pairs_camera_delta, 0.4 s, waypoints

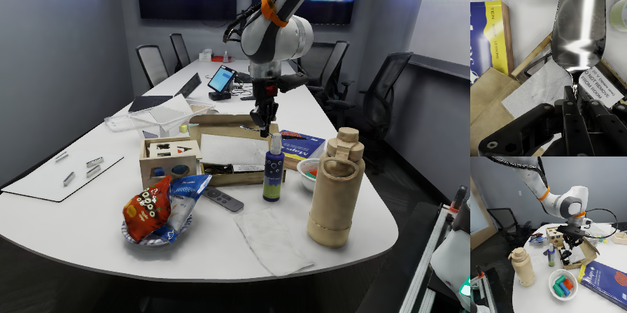R 92 -73 855, 4 91 42, -58 36 -73, 7. Camera 448, 2 -90 -43

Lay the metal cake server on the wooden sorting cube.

position x=-168 y=-8 z=-32 rotation rx=+1.4 ry=+8.5 rz=+4.4 grip=-7
